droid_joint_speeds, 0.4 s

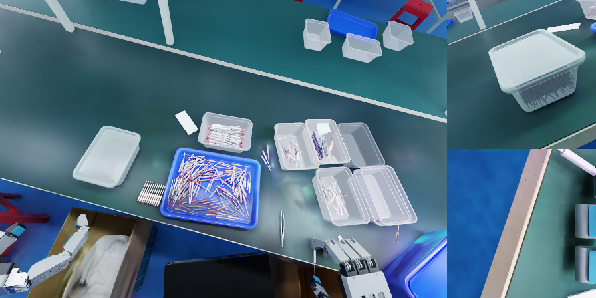R joints 62 -79 39 89 -127 -61 -59, 220 -283 12, 16 5 -99, -85 52 -11, 48, tips -99 -56 142, -115 -134 143, -75 -130 133, -49 -146 130. L joints -94 -52 -122 92 -102 -129 -27, 391 472 107, 94 -1 -35, -1 -100 1, 107, tips -104 45 145, -136 173 142, -106 187 141, -75 199 139. Camera 348 62 631, 41 -12 -90, -9 -99 10

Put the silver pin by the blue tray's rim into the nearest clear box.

[-0.11, -0.10, -0.05, 0.22, -0.02, 0.08, -0.26, 0.68, 0.000, 0.000, 0.000, 0.000, 0.000, 0.000, 0.000, 0.000, 0.000, 0.000, 0.000, 0.000, 0.00, 0.00, 0.00, 0.00, 0.00, 0.00, 0.00, 0.25, 0.000, 0.000, 0.000, 0.000, 0.000, 0.000, 0.000, 0.000, 0.000, 0.000, 0.000, 0.000]
